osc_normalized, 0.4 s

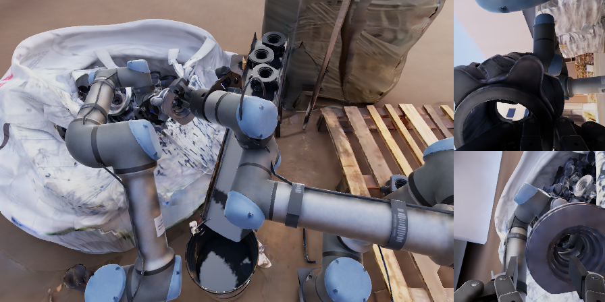R 410 121 739, 69 64 -34, 1 -47 -88, 53. L 462 146 640, -69 -62 36, -16 -36 -92, 11. Camera -123 -14 1148, 63 0 -78, -2 -100 -2

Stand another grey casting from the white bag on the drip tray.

[0.061, 0.062, -0.038, 0.022, -0.023, 0.010, -0.23, 0.000, 0.000, 0.000, 0.000, 0.000, 0.000, 1.00]
